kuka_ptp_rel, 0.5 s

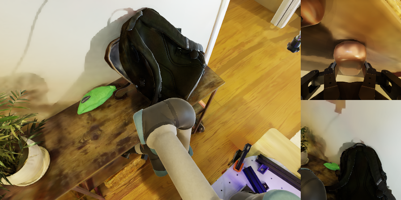R joints -194 18 83 -228 -55 143, 582 140 29, 62 44 -66, -58 82 1, 46. Camera 191 240 1226, 38 -31 -87, -63 -78 0

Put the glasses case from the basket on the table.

PTP_REL {A1 -1.00, A2 -1.31, A3 3.87, A4 -2.01, A5 0.60, A6 -0.98}
GRIP(6.1)
